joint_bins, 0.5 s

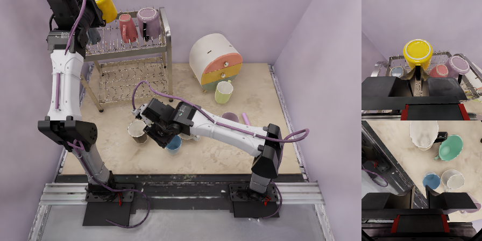R joints 65 105 100 -57 1 8, 174 81 184, 21 42 -88, 84 -54 -6, 33. L joints 1 110 134 -30 1 -4, 552 307 467, 99 -1 -10, 0 -100 7, 13. Camera -114 10 858, 49 -1 -87, 0 -100 1

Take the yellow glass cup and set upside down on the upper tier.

134 126 117 123 136 125 97 128 133 137 108 127 133 0
